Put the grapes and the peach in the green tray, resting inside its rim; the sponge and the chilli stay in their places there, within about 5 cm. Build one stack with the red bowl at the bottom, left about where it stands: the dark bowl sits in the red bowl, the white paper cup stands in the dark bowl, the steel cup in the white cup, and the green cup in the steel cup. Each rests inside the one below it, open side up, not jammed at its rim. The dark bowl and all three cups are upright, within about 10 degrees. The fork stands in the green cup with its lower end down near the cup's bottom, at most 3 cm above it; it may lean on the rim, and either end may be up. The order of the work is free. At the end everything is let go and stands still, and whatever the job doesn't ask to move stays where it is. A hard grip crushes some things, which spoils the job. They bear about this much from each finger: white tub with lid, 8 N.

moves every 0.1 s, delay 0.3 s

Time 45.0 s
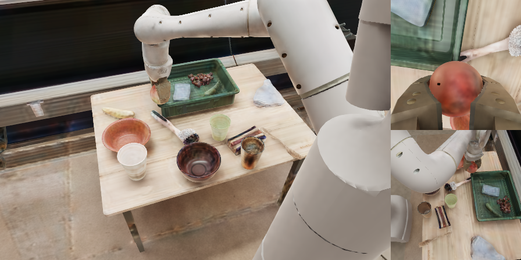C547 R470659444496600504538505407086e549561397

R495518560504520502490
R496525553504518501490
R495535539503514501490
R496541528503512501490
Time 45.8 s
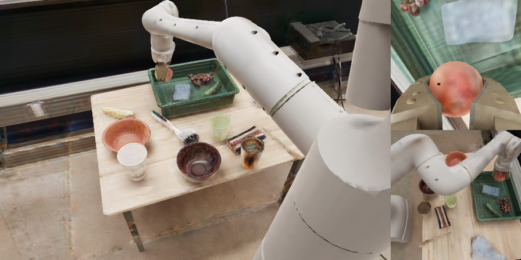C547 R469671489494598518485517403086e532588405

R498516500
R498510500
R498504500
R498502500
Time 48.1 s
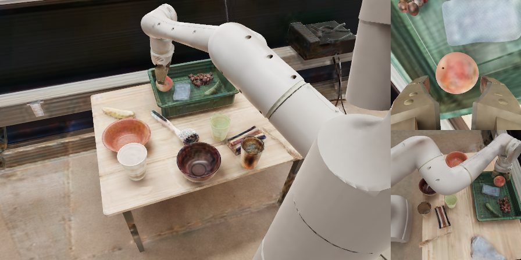C547 R468672489495598519483518403097e531588405

R528483447494501500500
R530488442494500500500
R530490441494500500500
R531492441493500500500
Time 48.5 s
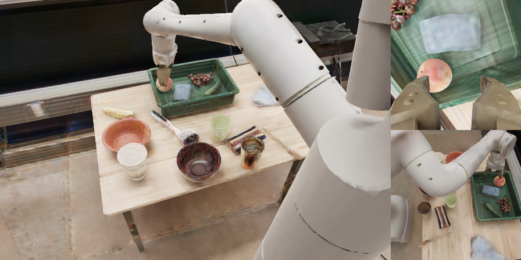C547 R474665473496599514483513402097e543573402

R530493441493500500500
R531494441493500500500
R530495440493500500500
R530496442493501499500
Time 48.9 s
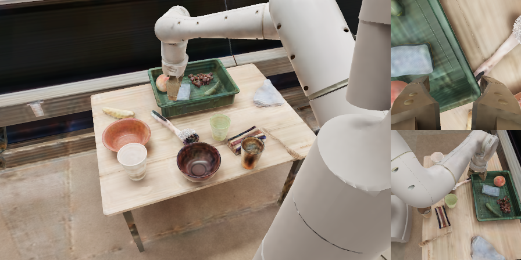C547 R484663447496600504484503401097e559561396

R529496443494501499500
R525498448495500500500
R523499453495500500500
R520501461496500500500
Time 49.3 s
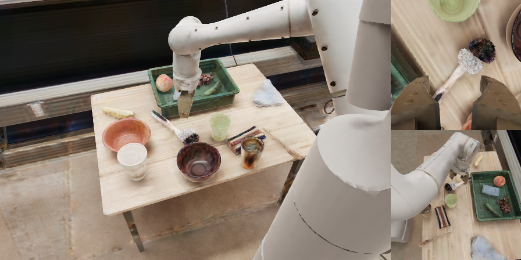C547 R495663422497600493484493402097e573553390

R518502467497500500500
R514504474
R511505480
R507505488
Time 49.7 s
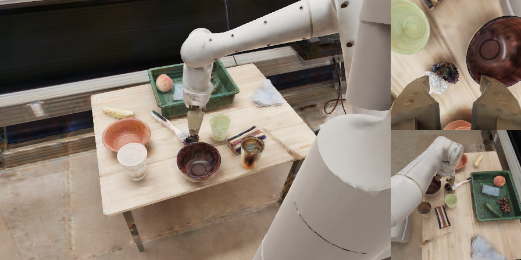C547 R504664402497599486484486402097e581549384

R504505494
R502502498
R502501499
hold
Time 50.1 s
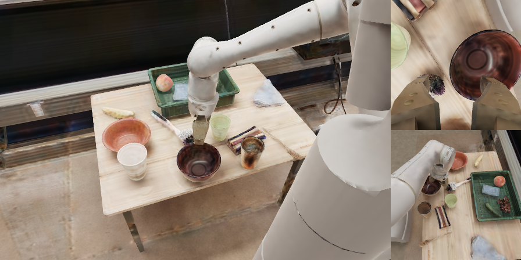C547 R507666396497599486484485402097e584548382

hold
hold
hold
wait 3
R500503500500500500460
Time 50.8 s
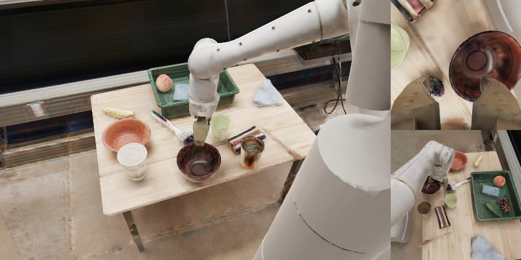C547 R507666396497599486484485402097e584548382

R500506500500500499460
R501514499499500499466
R500520499499500500485
R500521499500500500495
R500518499
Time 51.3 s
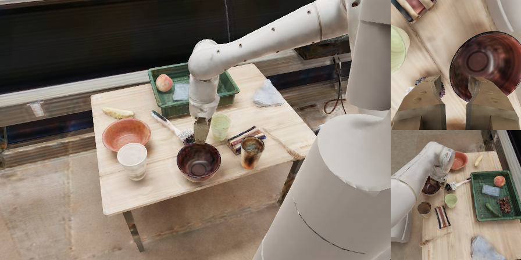C547 R507668396498599486484485402059e584549383

R500513499
R500509499
R499504500
hold
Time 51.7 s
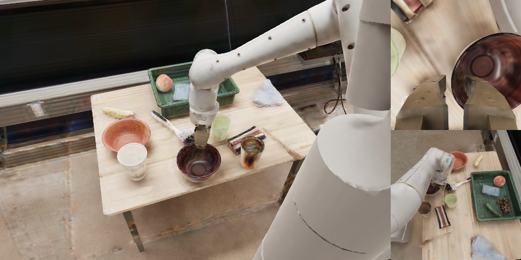C547 R507675396497599486484485402049e583552386

hold
hold
R500500500500500500460
R500500500500500500460
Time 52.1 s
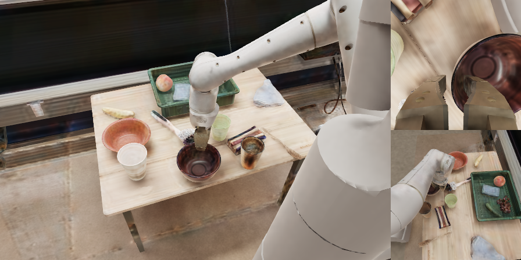C547 R507677396498599486484485402049e582553387

R500500500500500500467
R500500500500500500487
R500500500500500500493
R500500500500500500493
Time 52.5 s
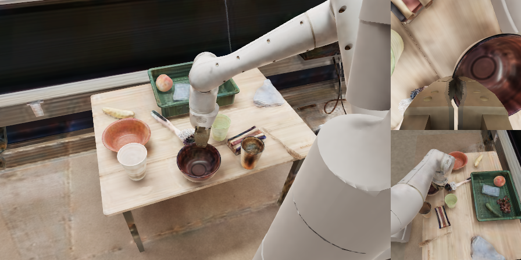C547 R507677396498599486484485402011e582553387

R500500500500500500493
R500494500
R500488500
R497473501
R495460503
R481450510
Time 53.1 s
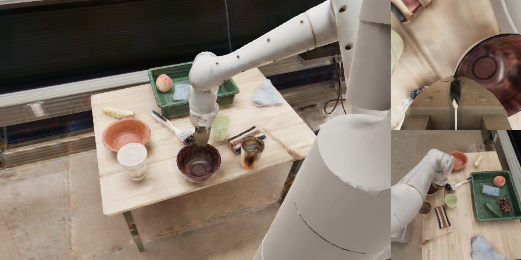C547 R507676396498599485484485402008e582552386

R469446516
R452455520
R444466524
R437480524
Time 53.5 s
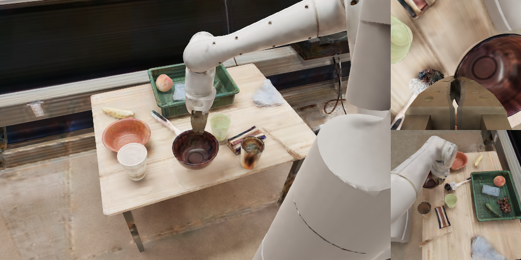C547 R503660398498599485483485403008e581547383

R434489525
R434497524
R435500524
R441507521
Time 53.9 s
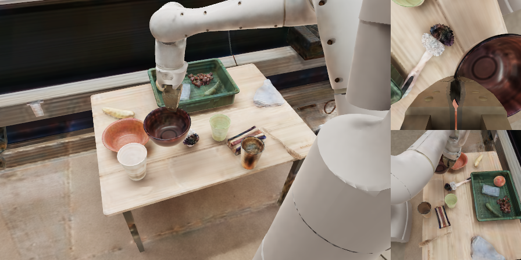C547 R481647409498599486483486403008e565548387

R447511519
R459518514
R466523511
R480524507e471513502
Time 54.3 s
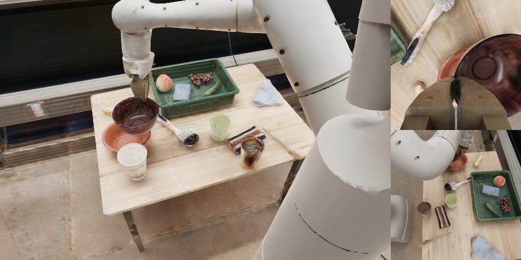C547 R456647420497599486483486403008e543557394

R489523503e480508500
R495516501
R498511499
R499504500
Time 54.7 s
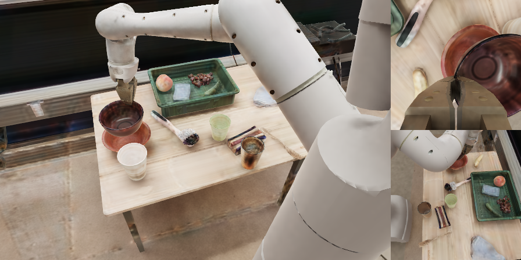C547 R445655425497599486483485402008e529565396

hold
hold
hold
R501503501
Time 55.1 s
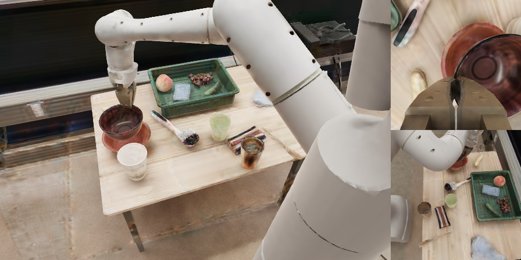C547 R444659425498599485484485402008e527566396

R501507502
R502516502
R503523503
R504525502
R503523501
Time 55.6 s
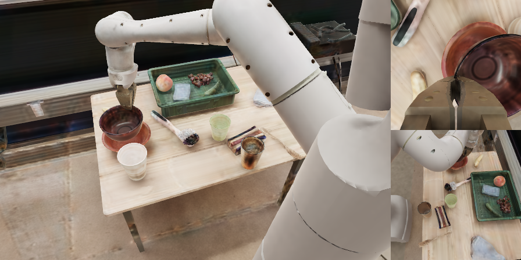C547 R444661425497599486484485402008e527567396

R503519501
R503516501
R503511501
R503507500
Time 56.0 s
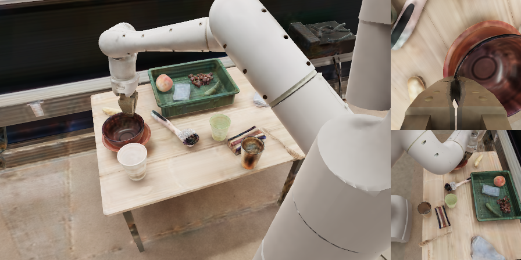C547 R444670425497599486484485402008e526571398

R503503501
R502501501
R502501501
R502501501
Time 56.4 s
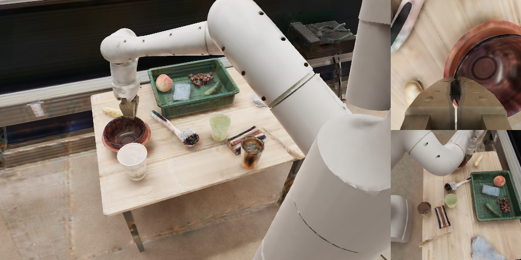C547 R444674425498599486484485402008e525573398

R502500501
hold
hold
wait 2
R500500500500500500530
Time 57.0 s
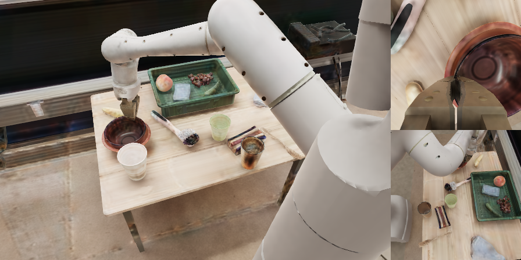C547 R444674426498599485484485402008e526573399

R500500500500500500530
R500494500500500500521
R500489500
R500478495499496500500
R499470489499493500500
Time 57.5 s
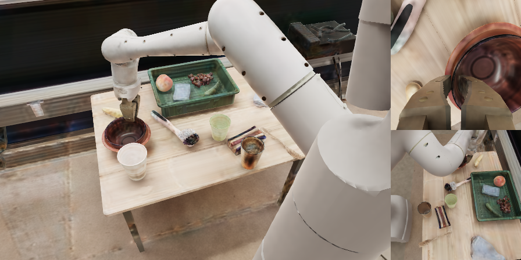C547 R444674426498599486484485402035e526573398

R498472479500482500500
R498478468500471500500
R497484463500469500500
R497486463500469500500
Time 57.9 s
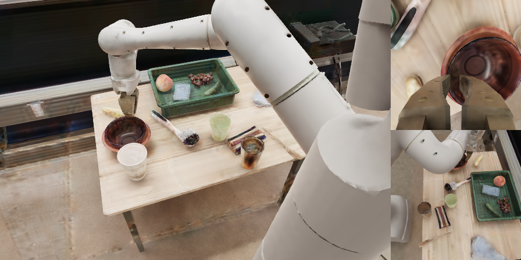C547 R445665423499599485493485401037e527568397

R498489462500468500500
R498490461500468500500e493480487
R498492461500468500500e491479486
R497492461500468500500
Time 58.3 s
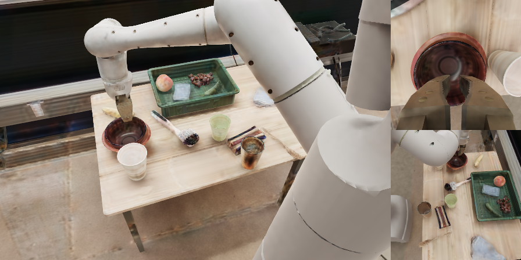C547 R445659409506599486538485409037e526562393

R498494462500470500500
R498496463500471500500
R499500470500480500500
R499504475500488500500
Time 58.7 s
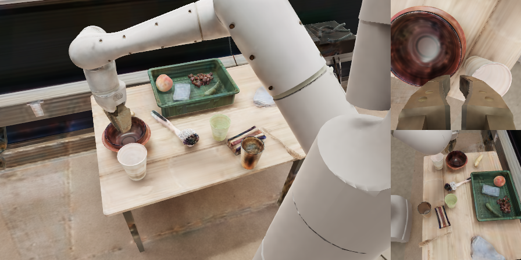C547 R445656394511599490575485436037e524555389

R499506486500494500500e493493494
R498506492e492494494
R499503497
R499501497
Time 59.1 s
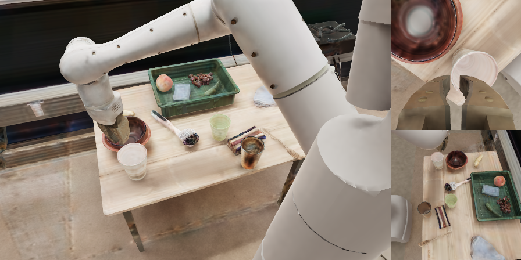C547 R445657383513599493589485457037e522553387

hold
hold
hold
hold
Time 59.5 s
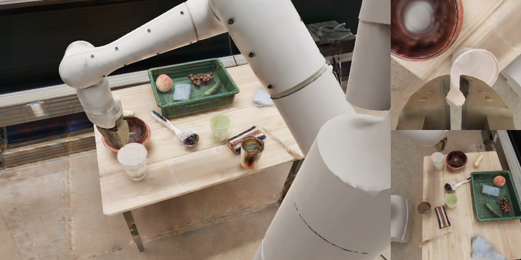C547 R445658382514599493589485458037e521552385

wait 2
R500504500
R500507500
R500515500
R500521500
R501522500
R501519500
R500514500
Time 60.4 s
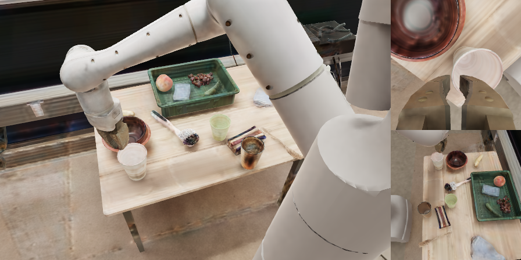C547 R444662382513599493589485458037e520553386

R500509500
R500505501
R501503501
hold
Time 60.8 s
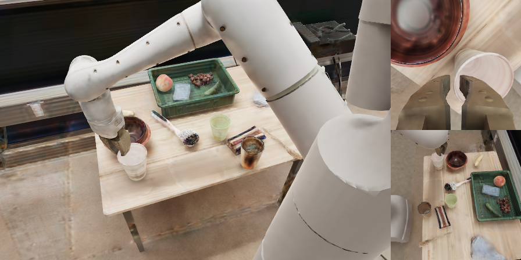C547 R445668382513599493589485458037e518556387

hold
hold
R500501500501499500472
R500500500500500500472
R500500500500500500485
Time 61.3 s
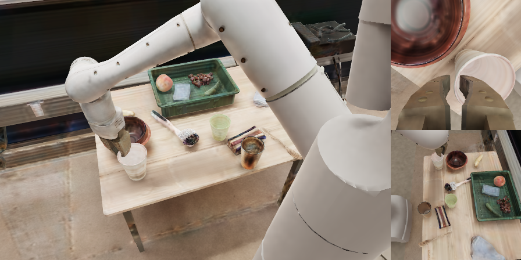C547 R445669382514599493589485458037e518557387

hold
hold
hold
hold
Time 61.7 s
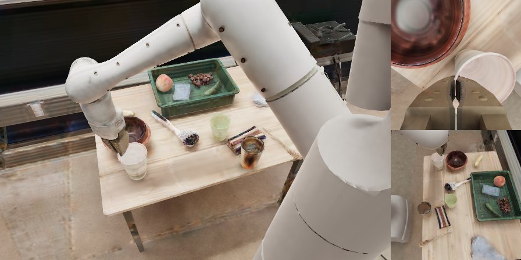C547 R445669382514599494590485458008e517557387

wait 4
R500494499
R500488499
R499473500
R499461501
R497453503
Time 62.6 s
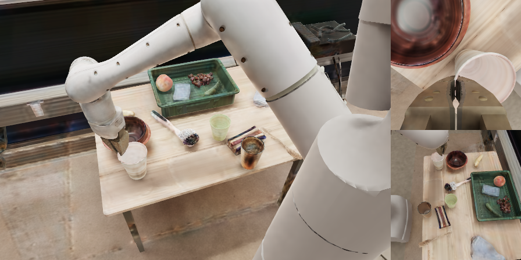C547 R445668382514599494590485458008e518556387

R496450504
R495457508
R494465511
R491480520e493492493
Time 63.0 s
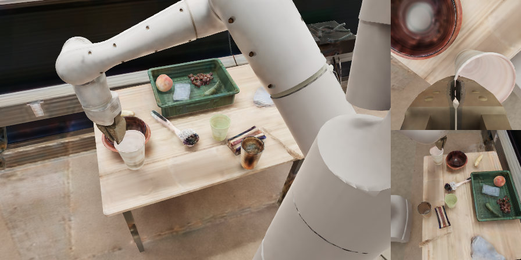C547 R445653383514599494589484458008e521550384

R488492527e486497495
R483499536
R481502542
R484506539
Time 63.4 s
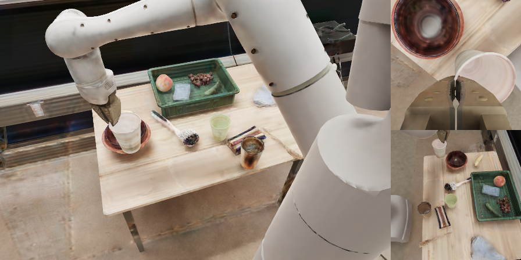C547 R442641390514599494590485458008e521547382

R486508534
R489509526e478509498
R491510520e480505496
R493508511
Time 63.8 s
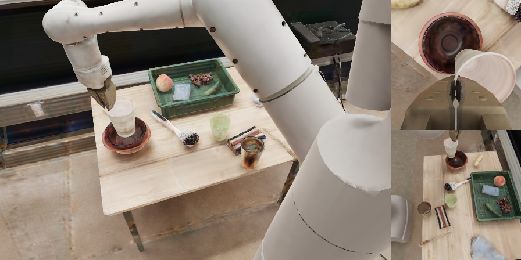C547 R436642406513599494590486458008e514551383

R495508504
R498504501
Re497497497
Re497497497
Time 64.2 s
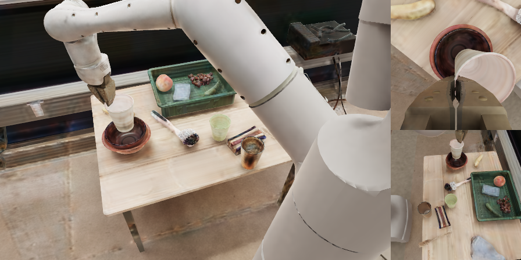C547 R433645413514599494589485458008e508554383

hold
R499499499
hold
hold
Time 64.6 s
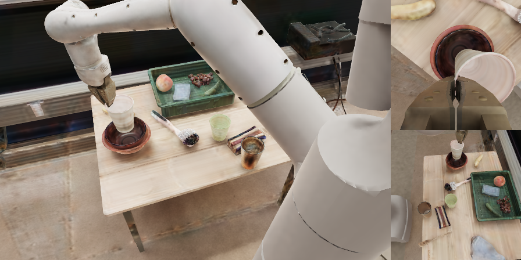C547 R433646414514599494589485458008e507555383

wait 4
R499504500
R499508500
R499519500
R500528500
R501531499e491507499
R502529501e491506499
R501522501
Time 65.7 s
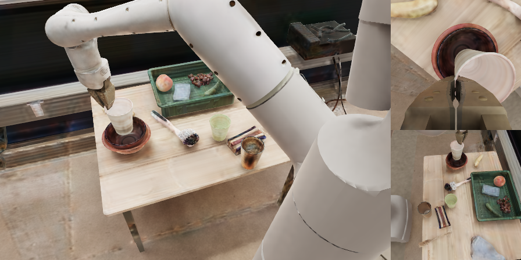C547 R432650413513599494590486458008e506556383

R501519499
R501513500
R502509500
R501505500
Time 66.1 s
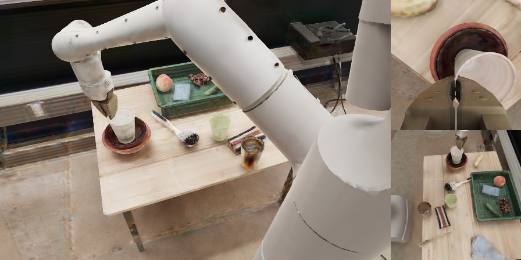C547 R432660413513599494590485458008e503558383

R501503500
R501502501
R501502501
hold
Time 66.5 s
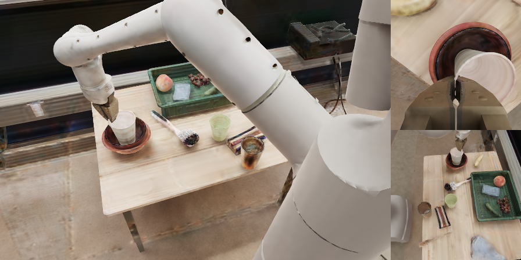C547 R432663413514599494590485458008e502560384

hold
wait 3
R500500500500500500540
R500499500500500500540
R500494500500500500540
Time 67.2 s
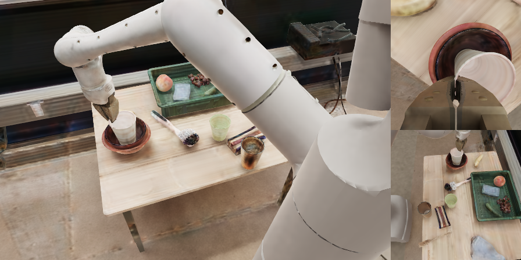C547 R432663413514599494590485458008e502560384

R500488500500500500540
R503479499500500500536
R504473499500500500519
R522476495500500501505
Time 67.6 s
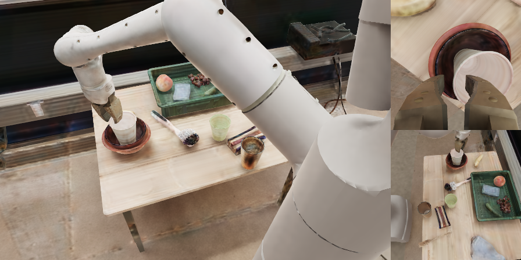C547 R432662413514599494590485458063e503559384

R538482492
R555485492501500502500e552462496
R563489489501500503500e560462494
R568491488501501502500
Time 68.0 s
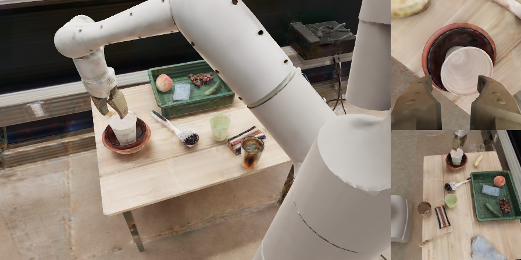C547 R438655411514599494590485459090e510552382

R568494489502501503500
R568496488502501503500
R569497489502501503500
R569498489502500503500
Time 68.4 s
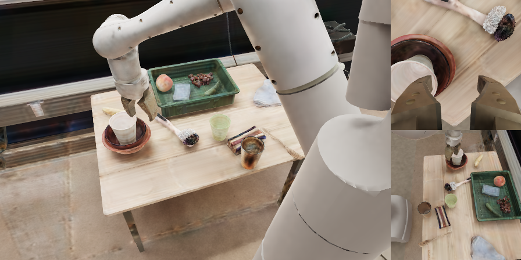C547 R463653405511599495590488459090e532539380

R569498489501500502500
R569499488501501502500
R569499487502502503500
R568499488502501503500
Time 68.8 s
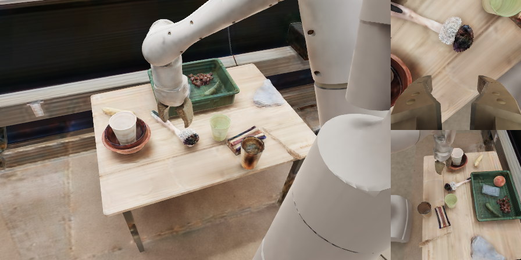C547 R491653400507600497591493459090e556529373

R567500488
R560502489501502502500e544492468
R554502490501502502500e539494469
R547504492
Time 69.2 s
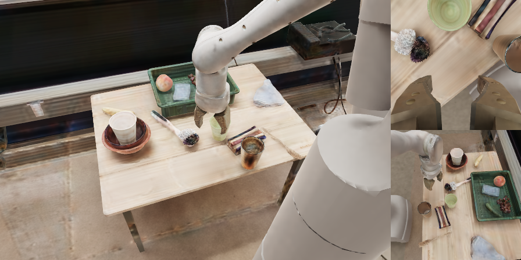C547 R522654393503600499591497459090e579522360

R541505492501501501500
R530506493
R524506495
R513506498
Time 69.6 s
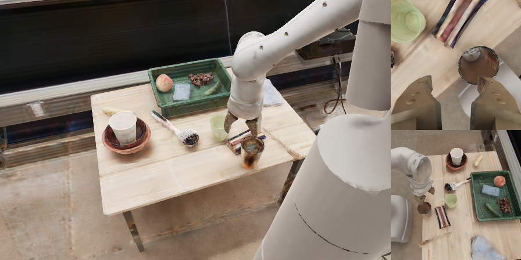C547 R539656390501600500591499458090e590520351

R507506499
R503504500
R502501500
hold
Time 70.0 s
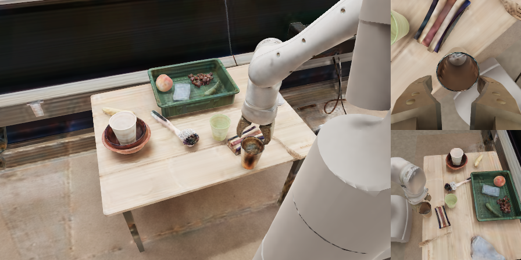C547 R547659388500600500591500458090e594520347

hold
R501505500500500500514
R501510500500500500515
R501519499500500500507
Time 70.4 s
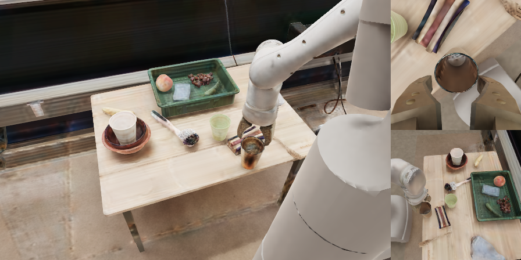C547 R547659388500600500591500458090e594520348

R500524499
R500519498
R500512498
R499506499
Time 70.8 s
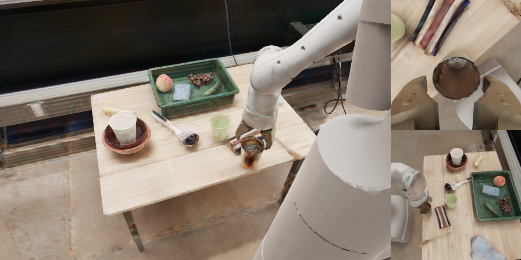C547 R547665388500600501590501457104e593521351

R499502500
hold
hold
hold
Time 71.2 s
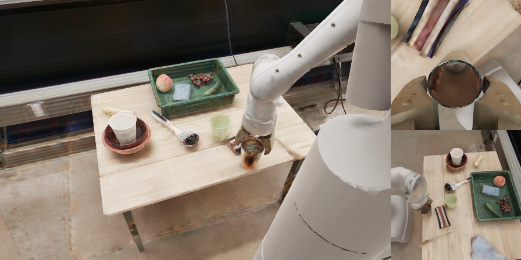C547 R548669388500600500591500458104e591523355

R499500500500500500468
R499500500500500500468
R500500500500500500483
R500500500500500500489
R500500500500500500489
